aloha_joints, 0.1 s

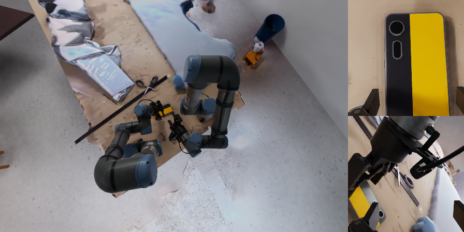R joints 58 -79 -137 -120 57 107, 84 -39 175, 94 6 -32, 31 -49 81, 87. L joints -111 -82 -155 -27 71 74, 182 10 19, -4 -33 -94, -99 12 0, 87. Camera -56 13 1163, 13 -8 -99, -50 -87 0
[-1.937, -1.440, -2.706, -0.478, 1.239, 1.300, 1.00, 1.020, -1.387, -2.399, -2.096, 0.996, 1.862, 1.00]

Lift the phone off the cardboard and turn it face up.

[-1.936, -1.477, -2.715, -0.434, 1.238, 1.301, 1.00, 1.020, -1.387, -2.399, -2.096, 0.996, 1.862, 1.00]
